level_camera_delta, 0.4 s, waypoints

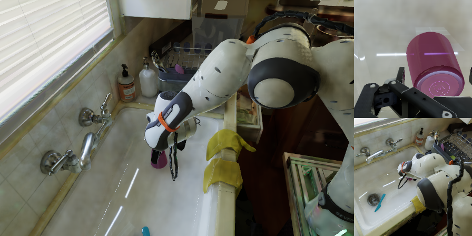R -86 778 640, -17 98 4, -22 0 -97, 89. Camera 828, 0 66 75, 100 0 0

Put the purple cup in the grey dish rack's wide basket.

R498503505501499502499
